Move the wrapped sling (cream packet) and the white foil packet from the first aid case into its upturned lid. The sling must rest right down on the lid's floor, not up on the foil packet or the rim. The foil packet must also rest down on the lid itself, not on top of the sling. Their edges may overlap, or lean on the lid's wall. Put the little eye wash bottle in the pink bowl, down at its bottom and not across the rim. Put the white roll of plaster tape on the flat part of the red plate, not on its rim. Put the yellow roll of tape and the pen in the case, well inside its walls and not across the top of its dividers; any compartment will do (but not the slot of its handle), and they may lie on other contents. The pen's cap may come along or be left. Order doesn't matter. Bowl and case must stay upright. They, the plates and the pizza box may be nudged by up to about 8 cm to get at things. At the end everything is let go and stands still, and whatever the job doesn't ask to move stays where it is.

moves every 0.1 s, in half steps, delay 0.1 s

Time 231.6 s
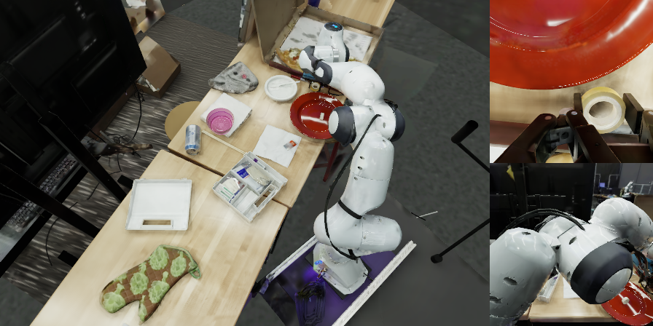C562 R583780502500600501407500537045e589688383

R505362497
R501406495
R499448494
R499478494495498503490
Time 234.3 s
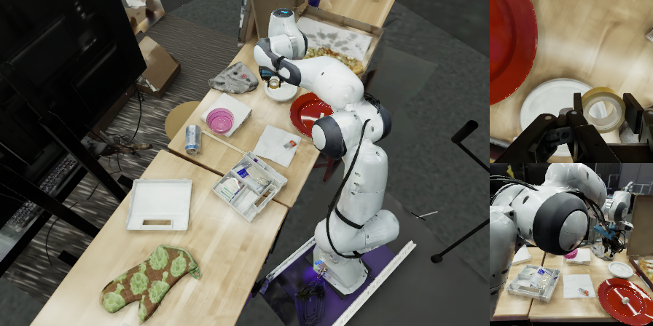C562 R522756473501600497400500497045e570672366

R406496309505464497490e499418362
R417502287506460499490e514422351
R410510247505452501490e525424335
R441508301507464500490e529440366
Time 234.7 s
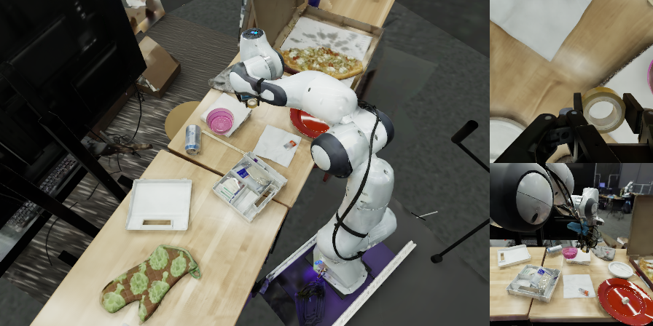C562 R505755449502600497402502478045e567663351

R459512288505462501490e547446362
R479520279506460503490e566452363
R488530255505456504490e582458358
R502538243506454506490e598466358
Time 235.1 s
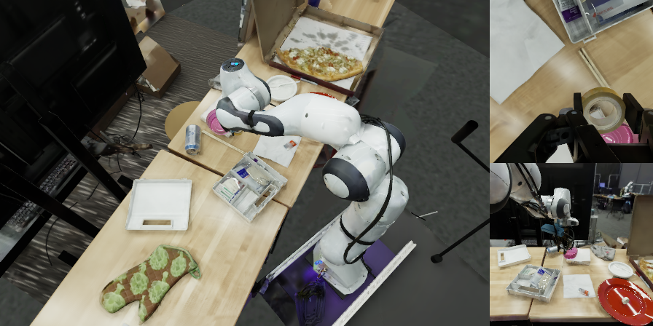C562 R492757417503600498409502458045e570656334

R521542252506454506490e612476366
R541544275507458508490e619486383
R557544306507462508490e620494401
R561544338505468509490e615502420
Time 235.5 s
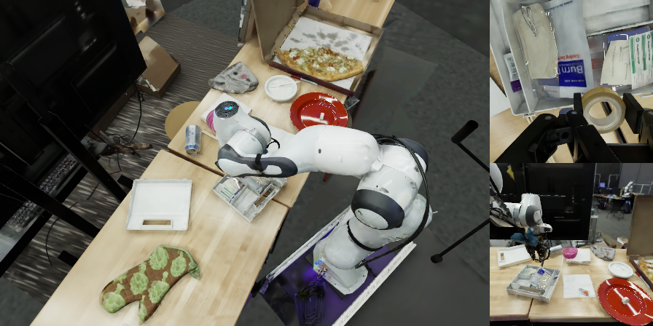C562 R491763376504600498423501436045e582653318

R560540371505472509490e605506437
R553532405505478509490e589508454
R541524439505486509490e569508467
R530514469504492507490e549506477
